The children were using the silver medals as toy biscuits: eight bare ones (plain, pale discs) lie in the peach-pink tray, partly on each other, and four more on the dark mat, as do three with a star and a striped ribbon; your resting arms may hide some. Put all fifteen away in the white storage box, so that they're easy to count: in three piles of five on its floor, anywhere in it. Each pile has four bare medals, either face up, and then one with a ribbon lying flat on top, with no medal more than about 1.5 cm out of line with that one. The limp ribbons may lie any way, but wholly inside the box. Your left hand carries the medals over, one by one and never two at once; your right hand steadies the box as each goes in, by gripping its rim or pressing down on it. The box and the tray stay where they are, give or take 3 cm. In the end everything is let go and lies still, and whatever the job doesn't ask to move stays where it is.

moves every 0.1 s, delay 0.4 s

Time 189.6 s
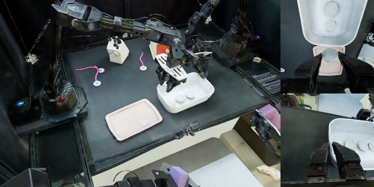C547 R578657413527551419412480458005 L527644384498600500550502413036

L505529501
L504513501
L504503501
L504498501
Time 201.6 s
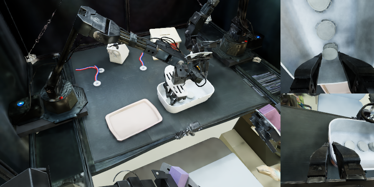C547 R578657413527551419412480458005 L535668388499600500528500404036

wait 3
L500504500
L500507501
L499507500500500501514
L498507501500500501512
L497507501500500502508
L497507500
L497507500
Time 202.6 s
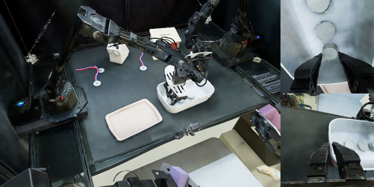C547 R578657413527551419412480458005 L536668388501600500528500404037

L497506501
L497495500500502502500
L497483501500503502500
L497458506500515500500
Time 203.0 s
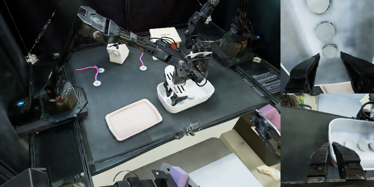C547 R578657413527551419412480458005 L536668388501600500528500404046

L497437511500526499500
L488445536500537497513
L477466559500541497513
L469485575500544499507
L466493579500546499500
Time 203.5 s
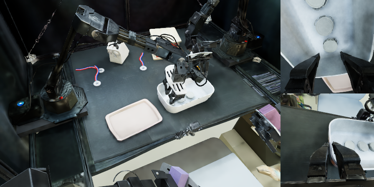C547 R578657413527551419412480458005 L534662388497600500516500401046

L465496576500547499500
L465497573500547499500
L465501573500543499500
L465504573500540499500
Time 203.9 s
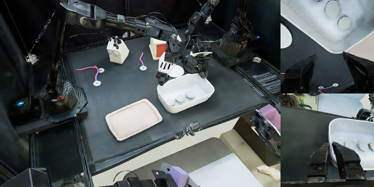C547 R578657413527551419412480458005 L526651408498600500461499408059

L471522564500530499500
L476539553500521500500
L485547532500511501500
L492546516499504501500
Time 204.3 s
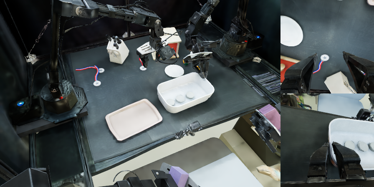C547 R578657413527551419412480458005 L516651431498600500419499441059

L497530504
L497517500
L497508499
L497507499
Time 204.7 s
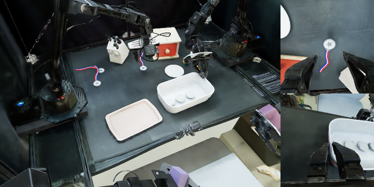C547 R578657413527551419412480458005 L507661451500600501405500469059

L497507498
L496507499
L497505499
L498502500
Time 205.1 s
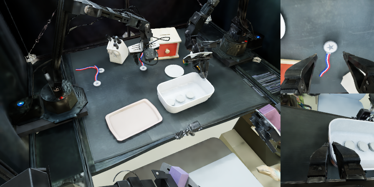C547 R578657413527551419412480458005 L507666452500600502405501469059

hold
hold
hold
hold
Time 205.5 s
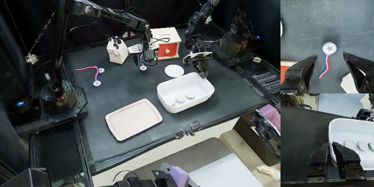C547 R578657413527551419412480458005 L507667452499600501405500470059

L500506500
L500510500
L499512500
L499509499
L500507500
L500508500
L500507500
